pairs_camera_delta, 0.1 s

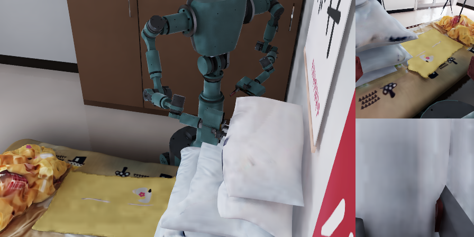R 239 64 1538, 91 28 -31, -7 84 55, 22. L 341 -113 2132, -74 60 -31, -65 -49 58, 86. Base. Head -25 43. Camera 1610, 0 -83 -56

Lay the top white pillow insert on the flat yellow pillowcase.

R: position x=+2 y=-8 z=-2 rotation rx=+0.6 ry=-0.3 rz=-0.2 grip=-22 | L: position x=+0 y=+0 z=+0 | base forward=+0 left=+0 turn_left=+0.0
